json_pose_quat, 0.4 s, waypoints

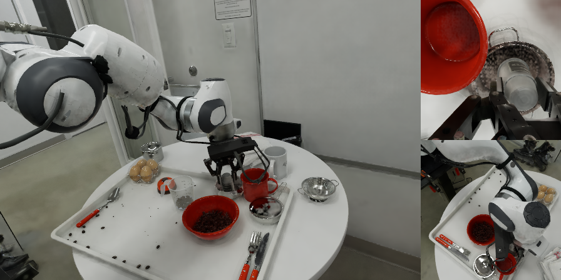R 753 -79 58, 0 -1 -100, -71 71 0, 38. Camera 120 -516 576, 72 55 -43, 54 -83 -14
{"arm": {"position": [0.753, -0.079, 0.058], "rotation": [0.003, 0.383, -0.924, 0.002], "gripper": 0.038}}

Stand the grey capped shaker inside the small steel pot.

{"arm": {"position": [0.751, -0.079, 0.058], "rotation": [0.000, 0.382, -0.924, -0.004], "gripper": 0.052}}
